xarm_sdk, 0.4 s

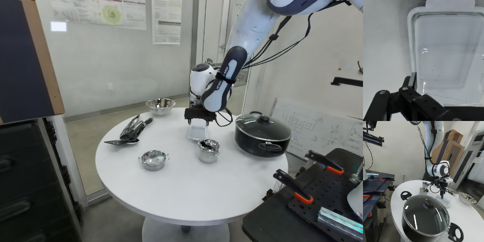R 692 -11 62, 25 -23 -94, 69 72 0, 80. Camera 38 551 499, 74 -51 -44, -56 -83 2
arm.set_servo_cartesian([692.2, -10.6, 62.3, 179.7, 20.0, 136.1])
arm.set_gripper_position(789)

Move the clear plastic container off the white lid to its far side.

arm.set_servo_cartesian([697.6, -10.7, 101.9, 180.1, 19.8, 136.1])
arm.set_gripper_position(388)
